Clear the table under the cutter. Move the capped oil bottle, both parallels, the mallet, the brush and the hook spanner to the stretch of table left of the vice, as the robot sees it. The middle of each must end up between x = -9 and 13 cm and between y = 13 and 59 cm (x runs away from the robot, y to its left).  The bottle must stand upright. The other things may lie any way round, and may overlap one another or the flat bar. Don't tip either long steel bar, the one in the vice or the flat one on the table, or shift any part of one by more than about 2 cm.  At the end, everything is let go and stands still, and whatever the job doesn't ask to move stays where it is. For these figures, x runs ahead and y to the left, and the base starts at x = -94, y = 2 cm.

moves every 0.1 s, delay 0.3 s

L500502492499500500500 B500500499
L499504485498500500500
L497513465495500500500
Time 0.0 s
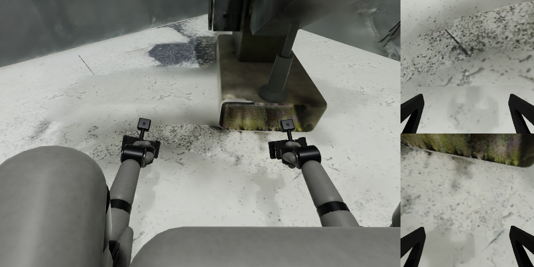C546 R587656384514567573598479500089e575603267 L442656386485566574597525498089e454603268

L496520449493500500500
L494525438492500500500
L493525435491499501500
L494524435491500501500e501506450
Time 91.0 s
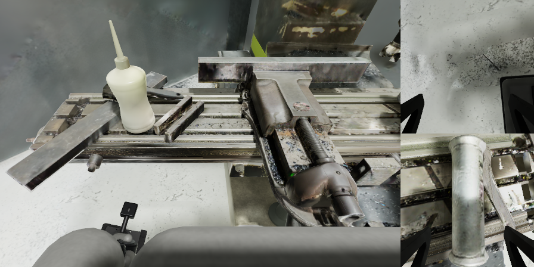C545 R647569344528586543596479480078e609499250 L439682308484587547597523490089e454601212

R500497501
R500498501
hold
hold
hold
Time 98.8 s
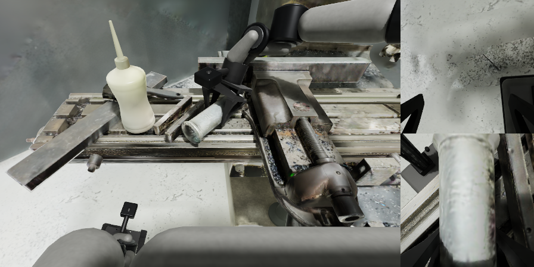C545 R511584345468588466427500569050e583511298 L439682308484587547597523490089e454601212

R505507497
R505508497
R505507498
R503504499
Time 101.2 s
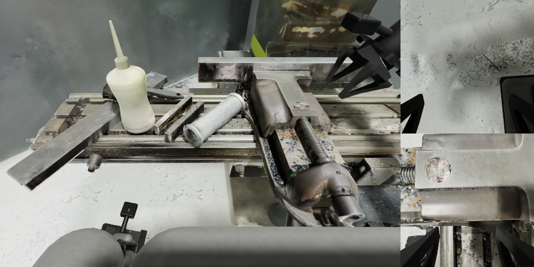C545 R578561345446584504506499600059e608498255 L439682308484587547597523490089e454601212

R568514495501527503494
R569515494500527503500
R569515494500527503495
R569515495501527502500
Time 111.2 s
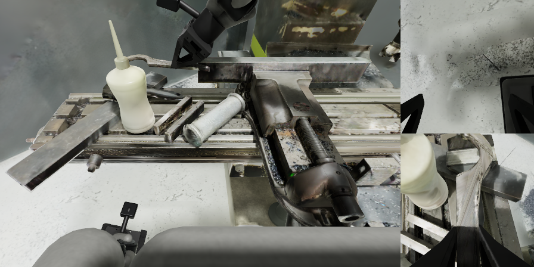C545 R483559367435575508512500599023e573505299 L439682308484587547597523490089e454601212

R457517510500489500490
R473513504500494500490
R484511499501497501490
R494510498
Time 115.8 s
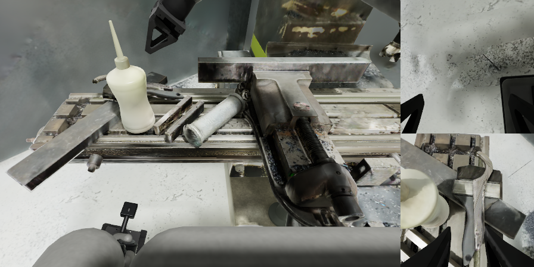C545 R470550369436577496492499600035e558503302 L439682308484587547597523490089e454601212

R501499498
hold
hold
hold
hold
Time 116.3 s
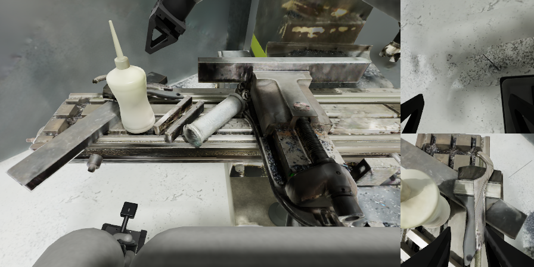C545 R471550369436576496492499600035e558503302 L439682308484587547597523490089e454601212

hold
hold
hold
hold
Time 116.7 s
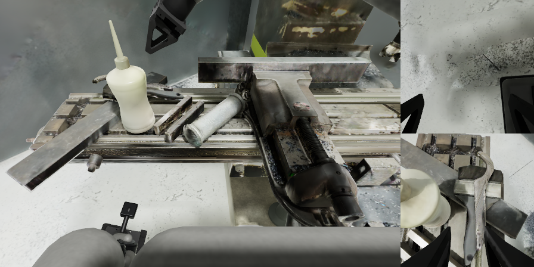C545 R471550369436576495492500600035e558503302 L439682308484587547597523490089e454601212

hold
hold
hold
hold
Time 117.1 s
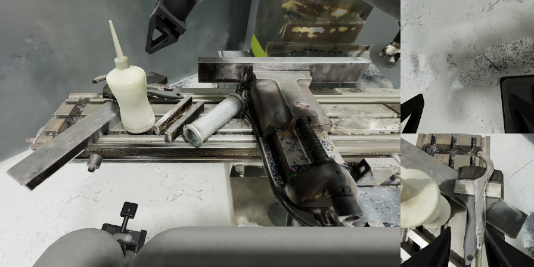C545 R471550369436576495492500600035e558503302 L439682308484587547597523490089e454601212

hold
hold
hold
hold
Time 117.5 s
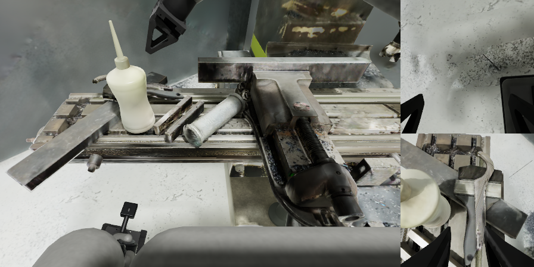C545 R471550369436576495492500600035e558503302 L439682308484587547597523490089e454601212

done
